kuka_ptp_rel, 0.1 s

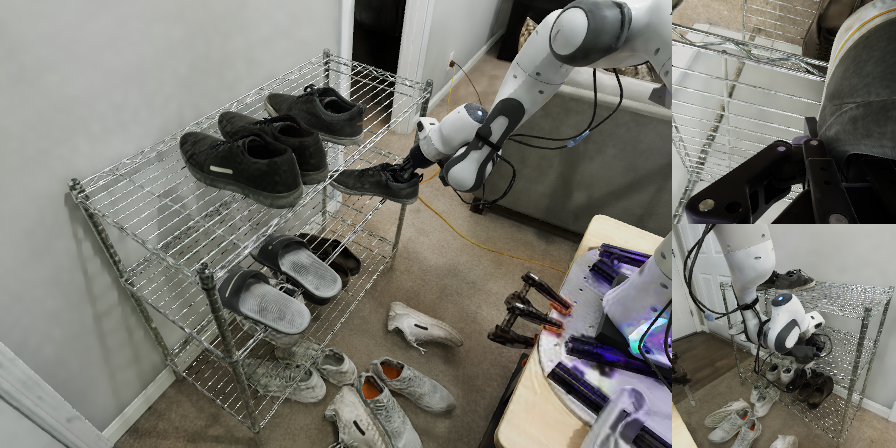R joints -36 65 8 -101 -37 199 -11, 660 -243 -83, 57 -3 -82, -22 96 -18, 12. Camera 205 672 659, 43 -58 -69, -79 -62 2

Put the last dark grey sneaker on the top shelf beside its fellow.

PTP_REL {A1 0.01, A2 -0.05, A3 -0.01, A4 -0.04, A5 0.01, A6 0.01, A7 -0.02}
GRIP(0.5)
